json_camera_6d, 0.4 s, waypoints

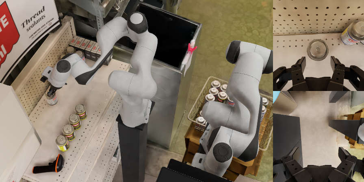R 306 396 1485, 0 55 84, 39 -77 50, 85. L -481 -1 1964, -37 37 85, 41 -76 51, 54. Camera 1762, 0 -56 -83
{"right": {"position": [0.306, 0.396, 1.485], "rotation": [-0.921, -0.328, 0.211, 0.390, -0.771, 0.503], "gripper": 0.085}, "left": {"position": [-0.481, -0.001, 1.964], "rotation": [-0.837, -0.532, -0.129, 0.406, -0.761, 0.506], "gripper": 0.054}}

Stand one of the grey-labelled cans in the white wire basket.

{"right": {"position": [0.306, 0.396, 1.485], "rotation": [-0.921, -0.328, 0.211, 0.390, -0.771, 0.503], "gripper": 0.085}, "left": {"position": [-0.500, -0.008, 1.972], "rotation": [-0.843, -0.520, -0.141, 0.385, -0.764, 0.517], "gripper": 0.054}}
